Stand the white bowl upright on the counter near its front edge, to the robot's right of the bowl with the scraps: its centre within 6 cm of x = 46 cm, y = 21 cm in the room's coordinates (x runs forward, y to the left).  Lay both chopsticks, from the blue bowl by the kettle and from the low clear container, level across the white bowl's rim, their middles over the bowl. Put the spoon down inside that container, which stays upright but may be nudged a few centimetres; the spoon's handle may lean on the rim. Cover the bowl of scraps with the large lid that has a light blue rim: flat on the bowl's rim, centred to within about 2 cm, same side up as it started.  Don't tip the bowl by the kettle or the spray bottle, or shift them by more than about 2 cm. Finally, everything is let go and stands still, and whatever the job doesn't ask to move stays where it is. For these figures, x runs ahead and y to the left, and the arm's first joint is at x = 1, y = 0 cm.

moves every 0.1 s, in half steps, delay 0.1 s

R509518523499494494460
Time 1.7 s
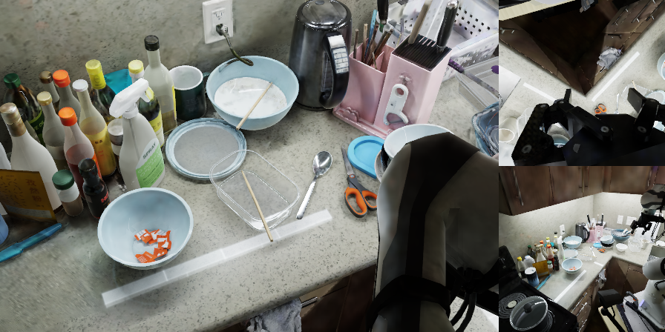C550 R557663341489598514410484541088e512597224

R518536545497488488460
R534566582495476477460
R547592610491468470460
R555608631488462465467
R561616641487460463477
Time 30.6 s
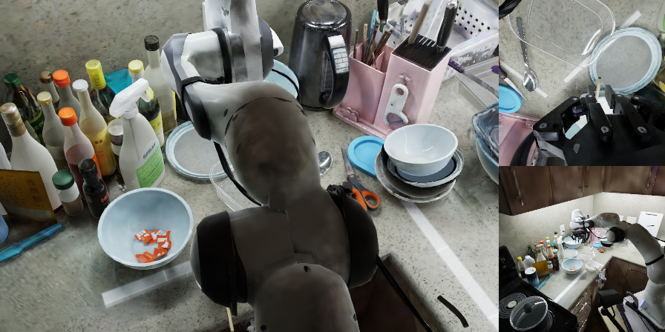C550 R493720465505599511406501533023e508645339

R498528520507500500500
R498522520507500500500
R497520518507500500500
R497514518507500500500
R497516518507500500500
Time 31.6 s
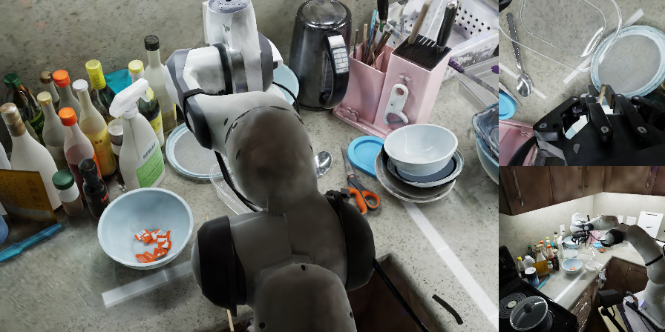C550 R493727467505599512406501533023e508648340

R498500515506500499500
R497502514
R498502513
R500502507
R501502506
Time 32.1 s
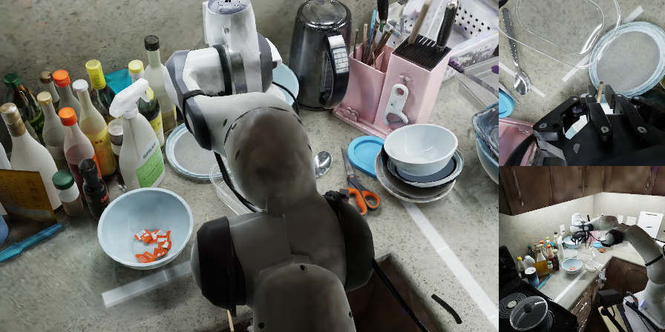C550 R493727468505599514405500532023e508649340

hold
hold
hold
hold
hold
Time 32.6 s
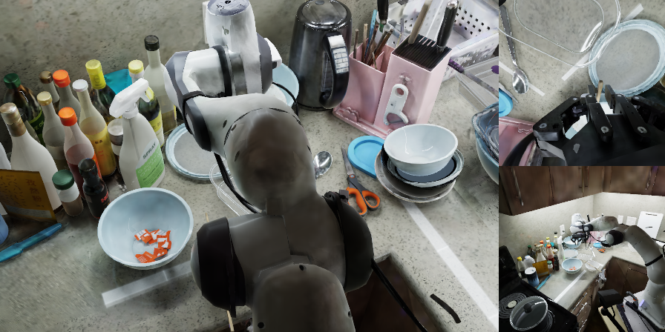C550 R493727469505599515405500532023e508649340

hold
R501500497500502500476
R500500496498502501476
R500500496498502501479
R500500496498502501489
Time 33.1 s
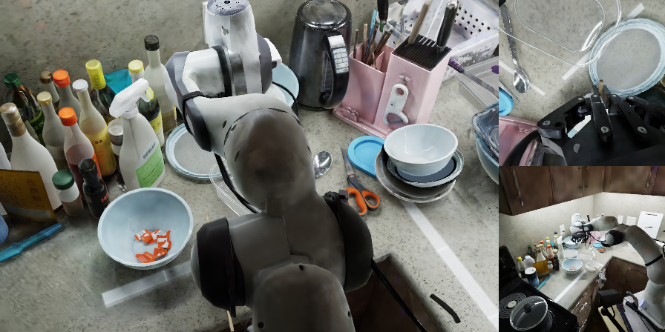C550 R493727469505599515405500533005e508649340

R500500496498500501495
R500500496498500501495
R496484486507488500495
R495478480509482499495
R491456459518464498495
R493446420520454497495
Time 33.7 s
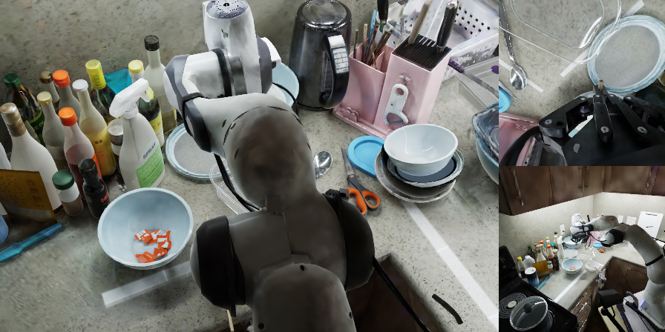C550 R492726471505598521404499528005e509643338

R497450403515458498495
R504454354513454499495
R515490307508458498495
R526512271505464497495
R535550229497470495495
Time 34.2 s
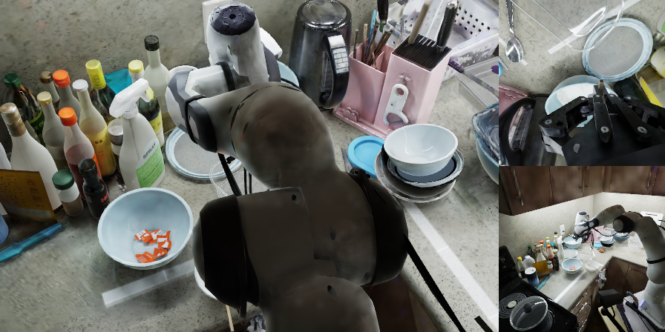C550 R492710464499592540400496505005e512620326

R538582199492472495495
R541596186491472494495
R544596182490474492495
R543584189494474490495
R541556212499476491495
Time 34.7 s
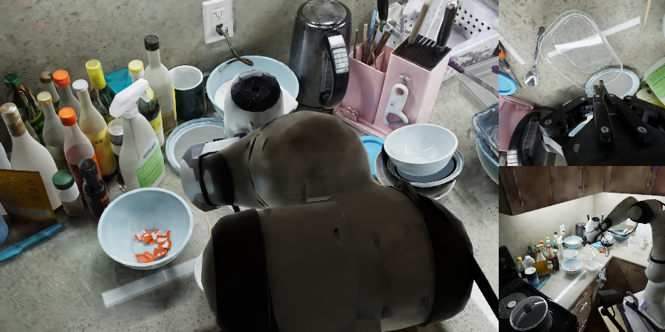C550 R497721425495592540400499491005e516601306

R535522244506478491495
R534506265511480491495
R521506278510482494495
R509512286510486496495
R494514311506490499495
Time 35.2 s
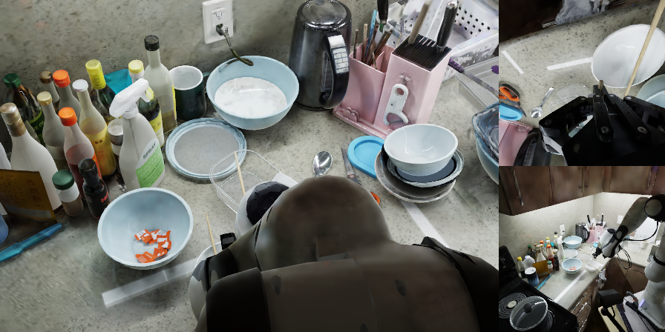C550 R500729387494591542402502481005e516592288

R485514338506492501495
R488504392504496502495
R495496435
R500488465
R504486479
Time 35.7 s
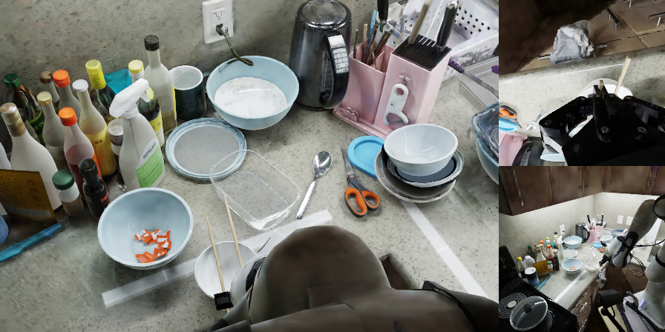C550 R498732369491590542403501478005e515589280

R503488482
R503488482
R503490482
R502492487
R502494492
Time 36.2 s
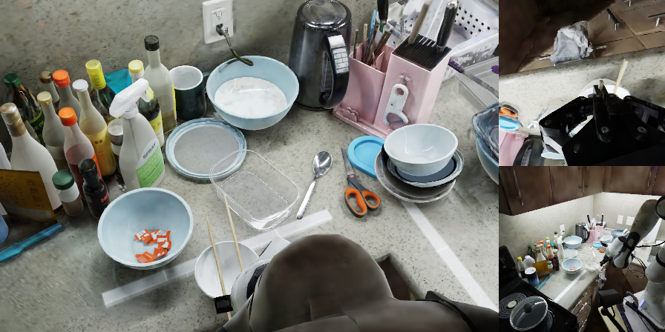C550 R498731367491590543403501478005e515589277

hold
hold
R500502504
R500504504
R498504504
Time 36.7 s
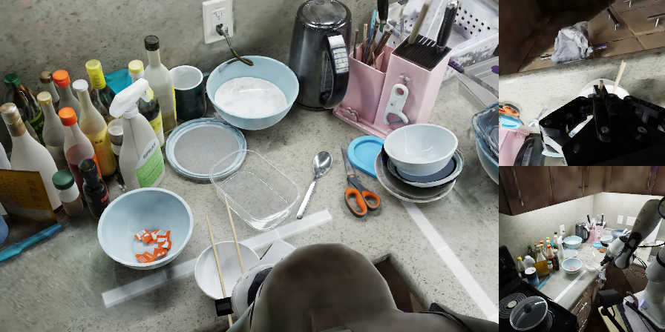C550 R498730366491590544403501478005e515589276

R498504504
R498504504
R498504504
R498504504
R498504504
R496518500
R493528497501500502495
R494534494
R499536491
R506532491
R506526491503498498495
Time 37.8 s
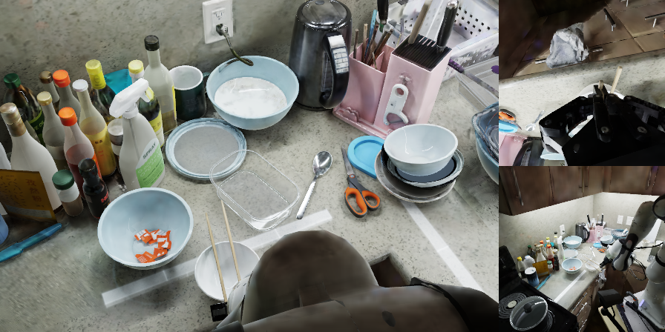C550 R496735365490589544402499479005e514590282

R507522493
R507516493
R507518493
R509518495
R507512496
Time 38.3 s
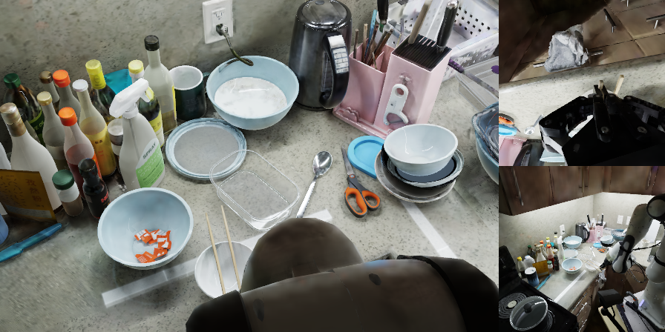C550 R496738364489589545402499479005e514592288

R507508496
R505504497
R504500500
R504500500
R504500500
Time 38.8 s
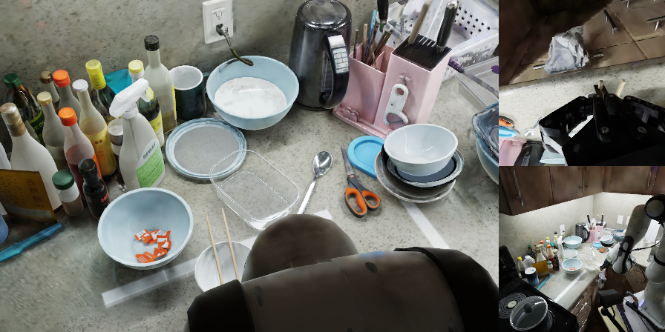C550 R496739364490589545402499478005e514592290

hold
hold
hold
hold
hold
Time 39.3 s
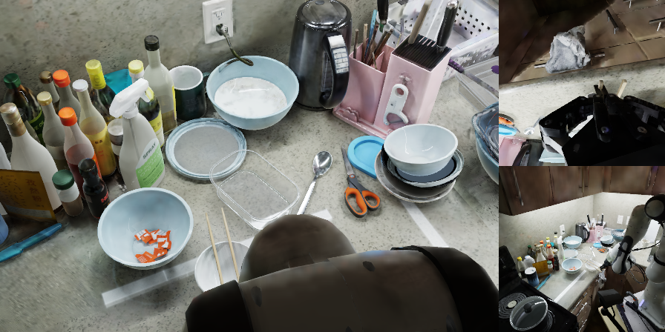C550 R496739364490589545403501478005e514592290

R501500497500500500519
R501500497500500500519
R501500497500500500518
R501500497500500500509
R499474510495506503500
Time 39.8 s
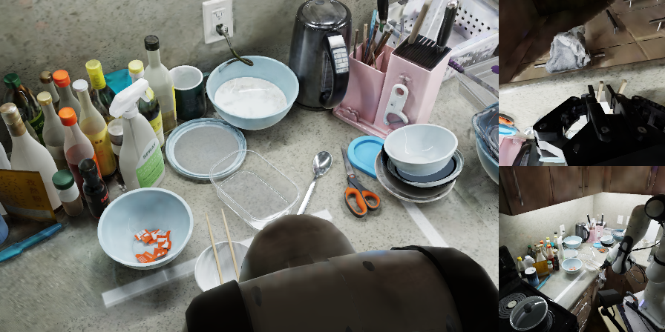C550 R496739364490589545403501478024e514592288

R496446524489514505500
R511432564482522504500
R534420601480530503500
R562436631480534498500
R565462643478534499500
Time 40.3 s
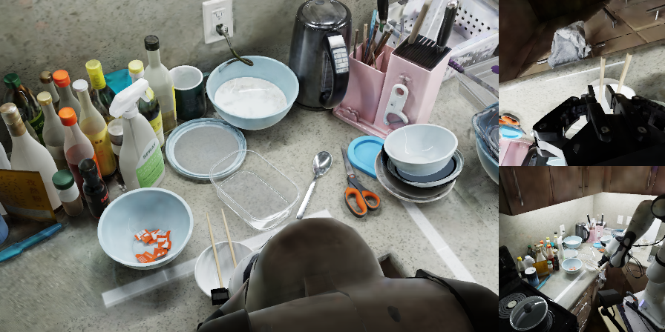C550 R500731375494592539401498490024e515590284

R562488650477530500500
R568508656475528501500
R574520661475528501500
R578526665474528500500
R583526670474528500500
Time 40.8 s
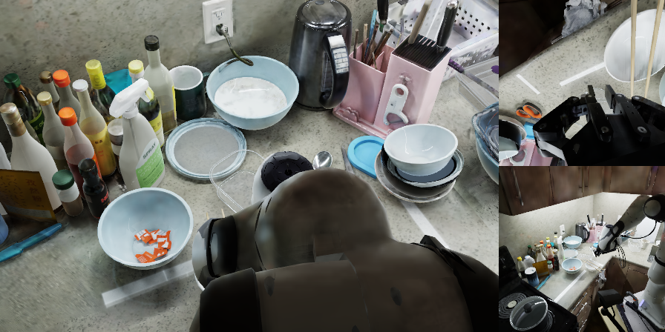C550 R510728401498596529400496508024e516594294

R586524670474530500500
R584520671474532500500
R584518671476532499500
R583522670477532500500
R585526668477534500500
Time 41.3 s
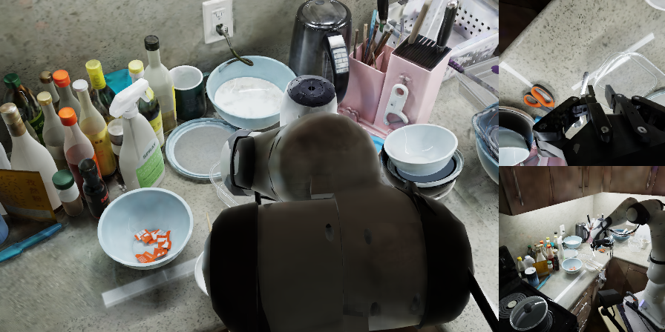C550 R523730428501599516403497524024e516608315

R575542641478528499500
R565556617483524499500
R545548578489518497500
R532530548492512498500
R525508525493510497500
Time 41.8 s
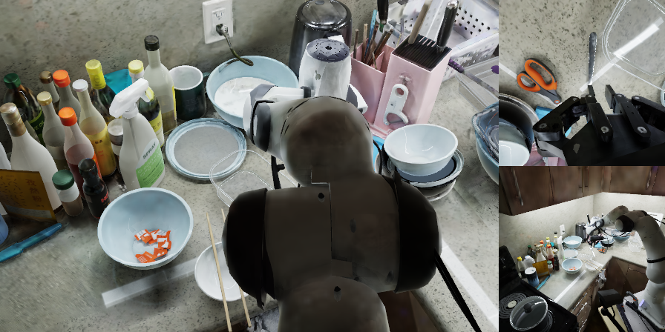C550 R531739447501600509406498534024e519625331

R523492514493508497500
R525484506493508497500
R524486501493508497500
R523492500493506497500
R518500498496504498500
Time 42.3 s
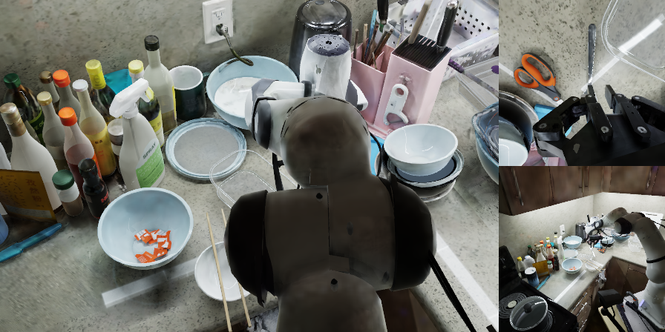C550 R532737449501600507407499537024e519628333

R511504498
R505506497
R501502497
hold
hold
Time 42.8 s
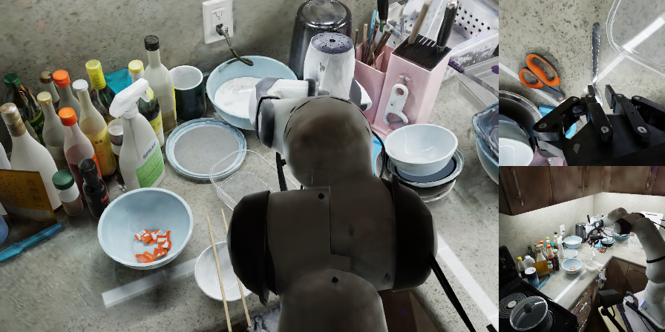C550 R534738448502600506408500538024e519629333

R497496499
R497498499
R496498498
R496498498
R496498498
R496498498
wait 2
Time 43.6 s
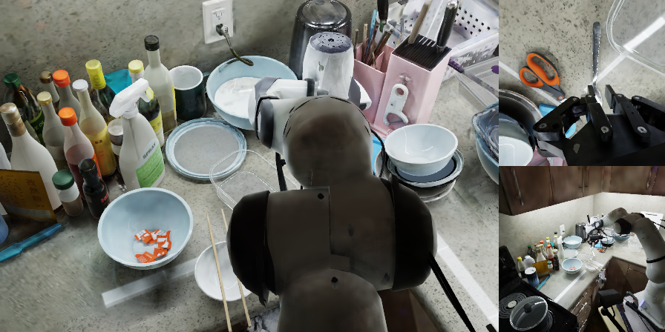C550 R533738449503600506407500538024e519630334

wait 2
R502522499
R503542501
R503558501
R503564505
R505560511
R505544516
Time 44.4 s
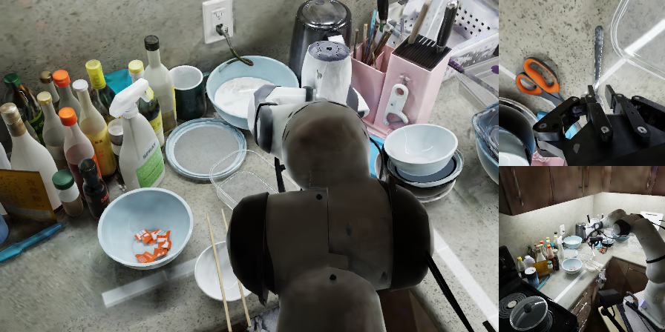C550 R533745447503600504407501538024e519632335

R504534518506500501500
R504528521507500500500
R504522521507500500500
R504524521507500500500
R504526521506500501500
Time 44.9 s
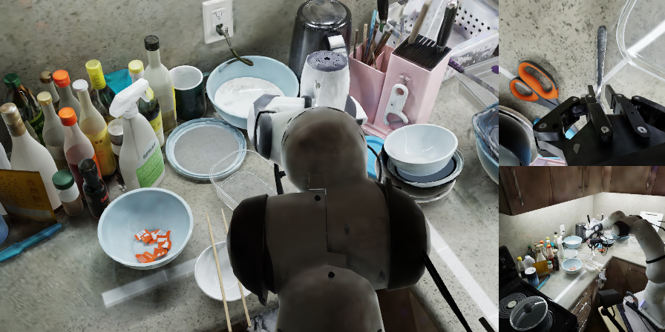C550 R533748447503600504407502538024e519634336

R504524521506500501500
R505526523506500501500
R505528523506500501500
R505524523507500500500
R505520523507500500500
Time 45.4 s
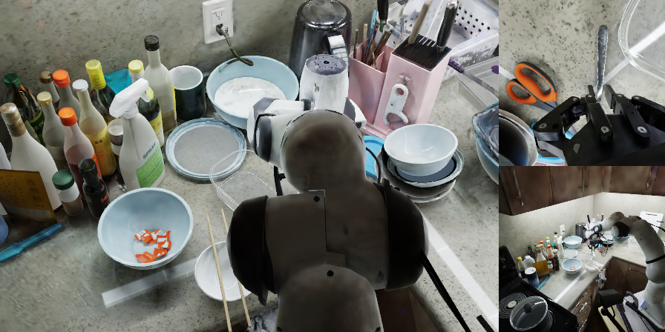C550 R533751447503600503407502537024e519635336

R504516521508500502500
R505512520506500501500
R505512520506500501500
R504512518506500501500
R503512517
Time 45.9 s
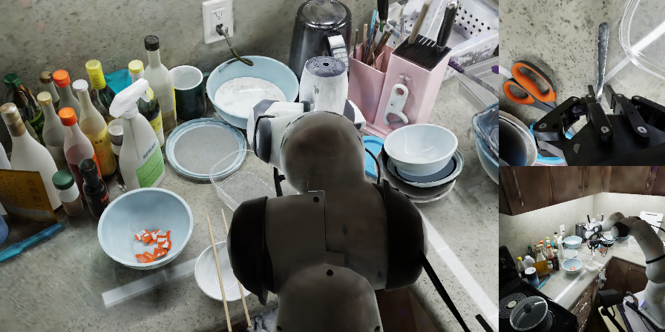C550 R534752448503600505407501537024e519636337

R503510512
R502506508
hold
hold
hold
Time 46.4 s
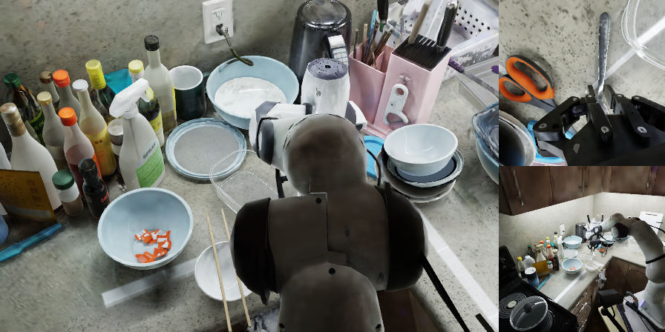C550 R534753450503600506407501538024e520638337

hold
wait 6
R498500497501500502476
R498500497500500500476
R500500496500500500479
R501500494500500500488
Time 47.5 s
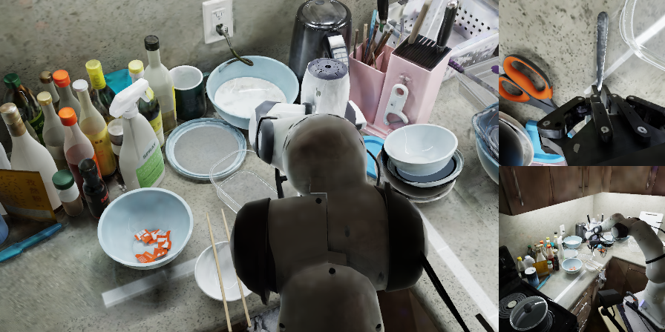C550 R534753450502600507407500538008e520638337

R501500494500500500492
R501500494500500500492
R506468494500500500492
R510436494
R503394489494490499492
R492360479490478499492
R470374467482460497492
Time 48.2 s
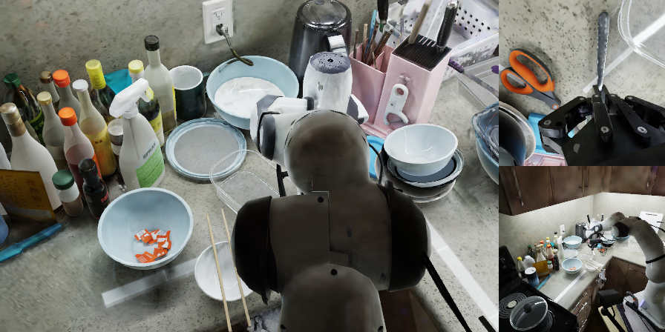C550 R534745451502600507406499534008e520635336

R450402460477446493492
R437440459473438491492
R430466463472434489492
R432476466472432489492
R436478472474430488492
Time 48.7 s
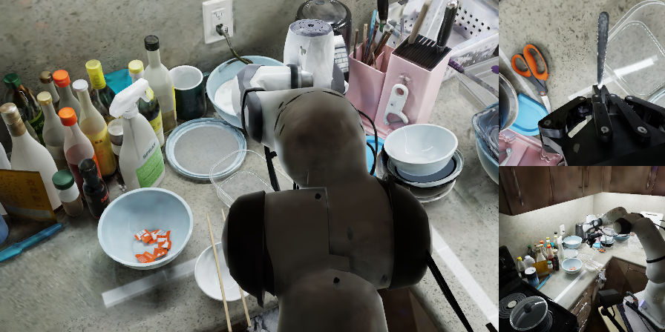C550 R521734443503600494400503495008e517629333

R439478477475430490492
R441480480475432490492
R442482482474432488492
R443482483475432487492
R449498489478438488492
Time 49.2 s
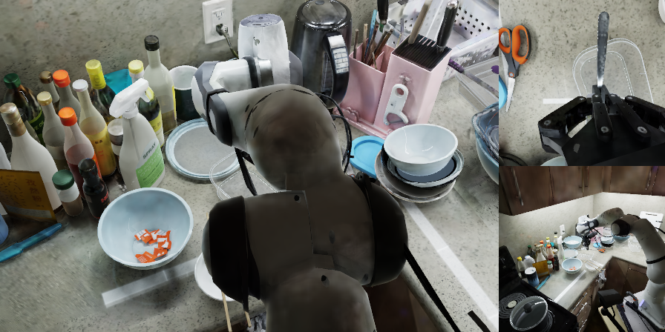C550 R507732437511598482413501451008e512632334

R455514492481444488492
R477512498487462490492
R496504505492480491492
R510492508495492491492
R516482511498496492492
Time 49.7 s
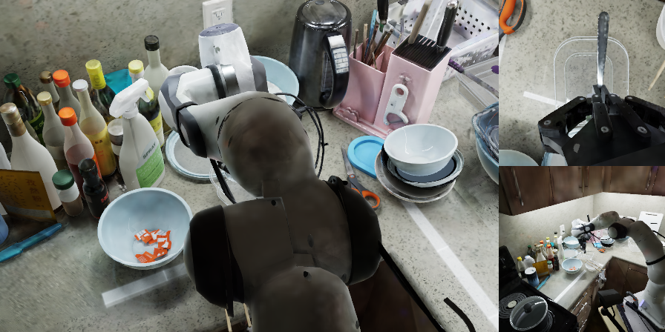C550 R500737434518596478427498432008e507636336

R515478509499498491492
R515478509499500491492
R510482508499500494492
R504490507
R500498504
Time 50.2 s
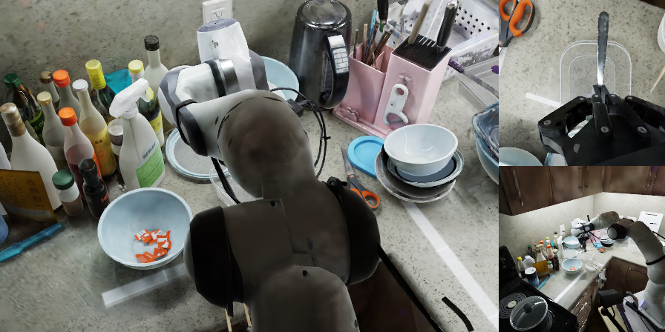C550 R502734435521595478428500431008e507637336

hold
hold
hold
R496498498
R499496498
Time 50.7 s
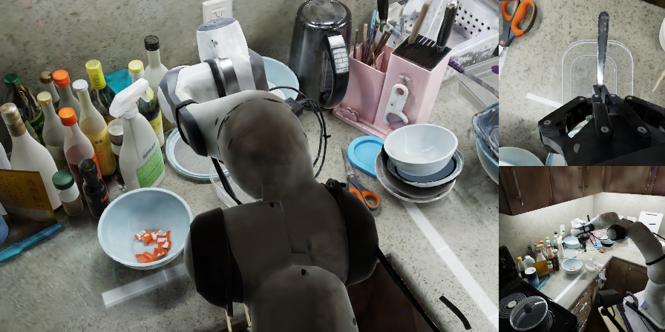C550 R502735436521595477428500431008e507639337

R499496498
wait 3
R501518497
R501532497
R501544497500502500492
R500550500
R499548503
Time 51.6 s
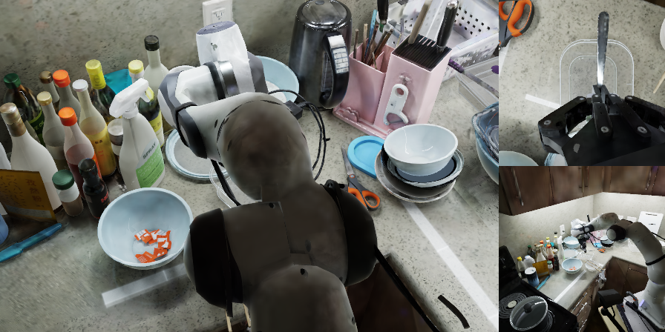C550 R502738435522595476427499431008e507640337

R500540507
R500534512506502501492
R500530512507502500492
R500526512507502500492
R500526512506500501492
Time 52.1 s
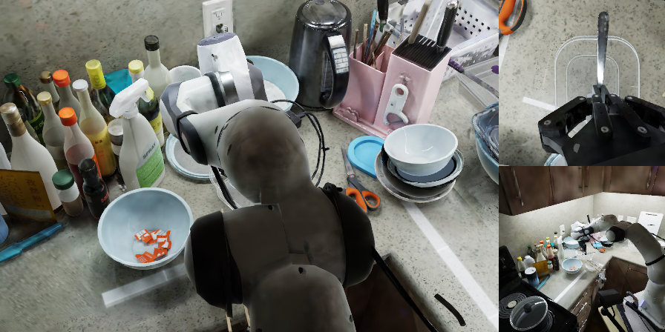C550 R502743434522594475427499432008e507642338

R500528512
R500524512
R500520512506500501492
R501514513506500501492
R501512513506500501492
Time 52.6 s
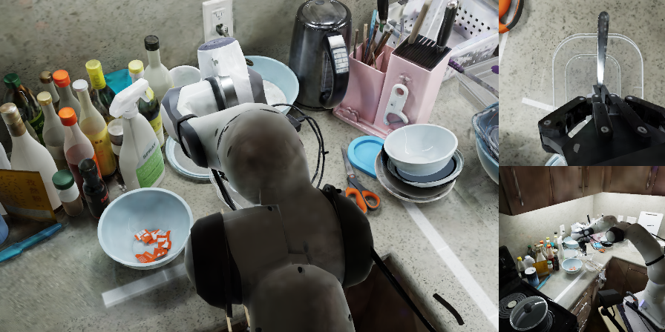C550 R502745434522594475427499432008e507643339

R499510514506500501492
R499510514506500501492
R500510512
R502508508
R502506503
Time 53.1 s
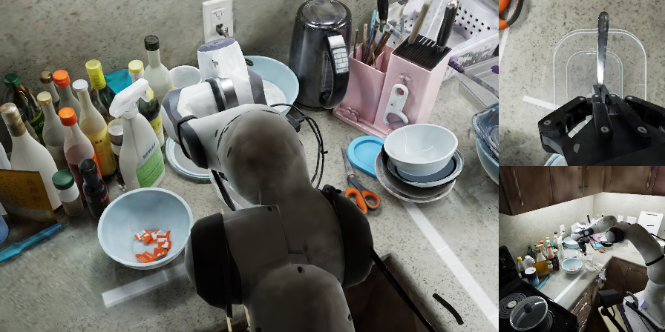C550 R501746435521595477427500432008e507644339

R504502502
hold
hold
hold
hold
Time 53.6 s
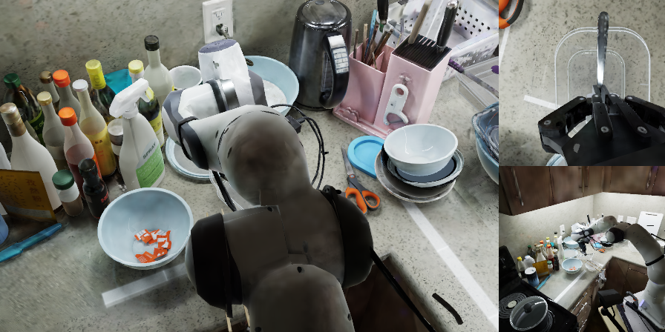C550 R502746436521595477427500432008e507644339

hold
R499498498500500500518
R499498498500500500518
R499498498500500500517
R499498498500500500509
R497464499501498502500
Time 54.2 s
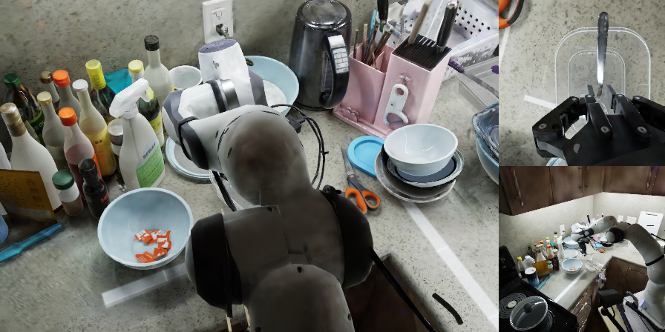C550 R502746436521595477427500432026e507643339

R495430503504496502500
R462406514511480510500
R430394520518466517500
R394422523524450523500
R377456517527442525500
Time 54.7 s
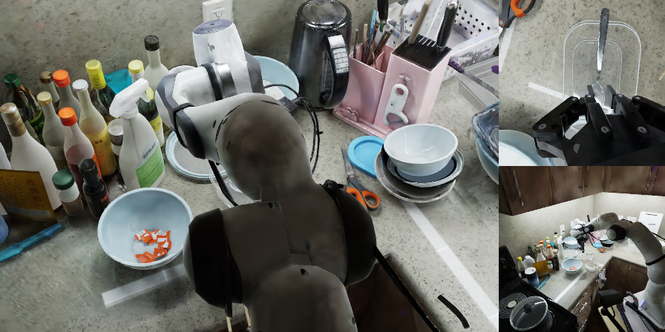C550 R494733443516598490435503424026e506638336

R370490514530438526500
R372508513530436526500
R393528509525442522500
R413542507520450518500
R450534498512466512500
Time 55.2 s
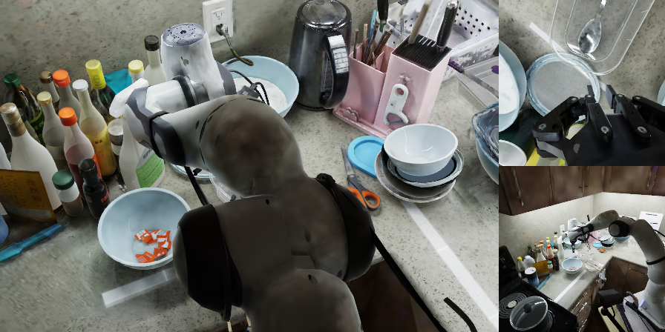C550 R470733450500599513463512408026e505632334

R477522493507480507500
R495510491502488503500
R498504489499492503500
R498502489499492503500
R495502489498492501500
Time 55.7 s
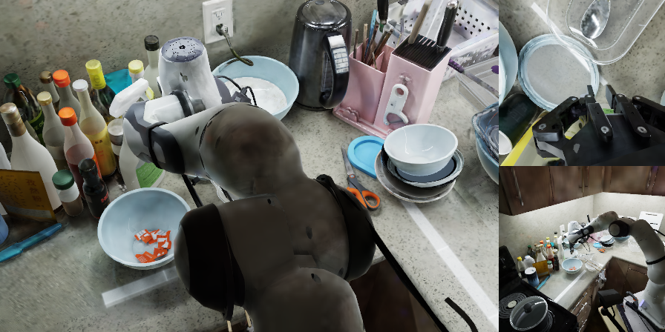C550 R467736451497599516469514406026e505633334

R497502488
R499500491
R500498493
R502496496
R502494496
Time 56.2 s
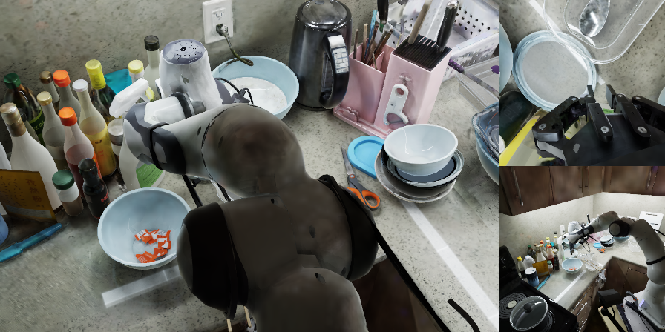C550 R466737450495599515471513405026e506632334

R503496498
R503496498
hold
hold
hold
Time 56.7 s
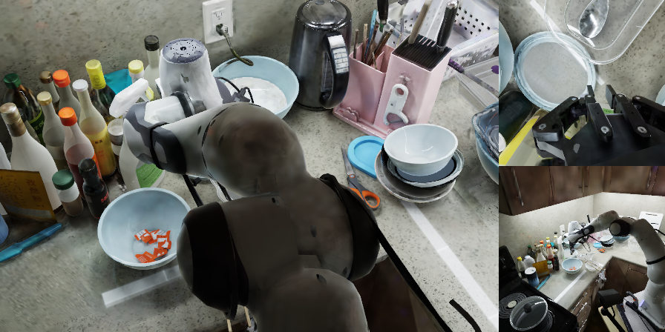C550 R467736450496599515472513405026e506632334

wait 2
R499526506500502500510
R498544508500502500510
R497558511501502502507
R498564515
R497560518
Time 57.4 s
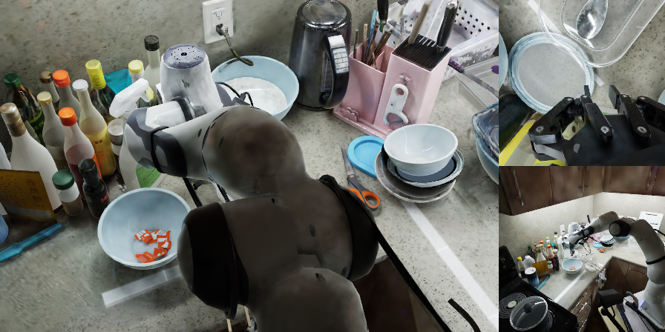C550 R467741449495599515472513405036e506633334

R498544520
R496534521
R498528523
R497522525
R497522525
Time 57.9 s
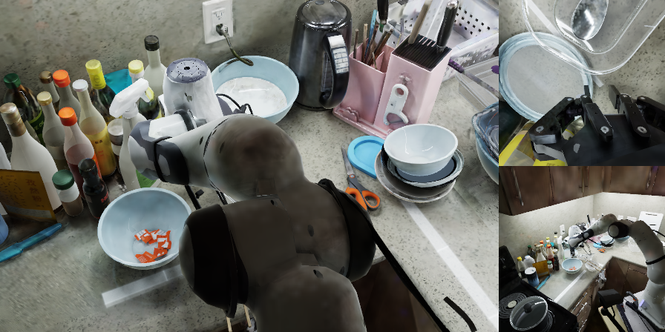C550 R467747448495599514472512405036e506636336

R498526527
R498528527
R496532528
R497526525
R497520525
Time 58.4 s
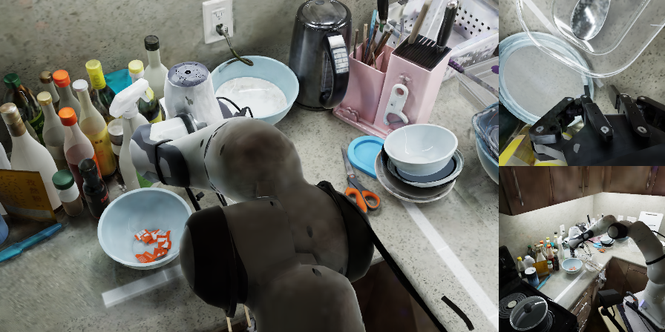C550 R467750449495599514472512405036e506638336

R497514525
R497510525
R496510524
R498512523
R496512521
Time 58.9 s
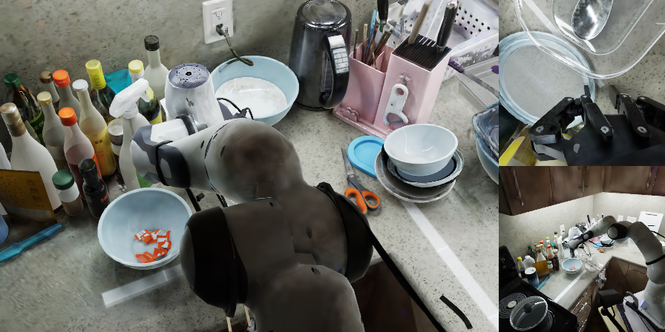C550 R467751450495599514471512405036e506640337

R496506517
R496500512
R497494507
hold
R502498496
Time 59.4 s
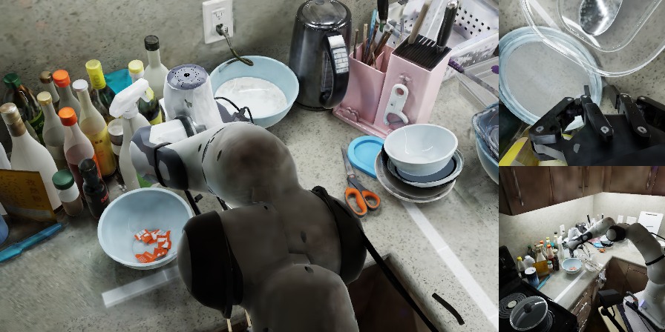C550 R466752453495599516471514405036e505642338

R504498495
R503498493
R501498494
R501498494
R501498494
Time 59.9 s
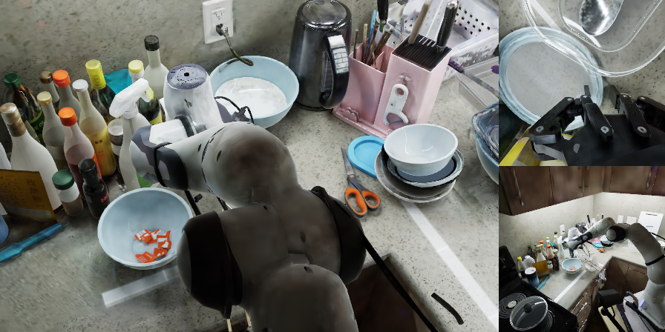C550 R466752453495599516471514405036e505642338

R501498494
R501498494
R500498496
R501498497
R501496497
R501496497500500500464
R501496497500500500464
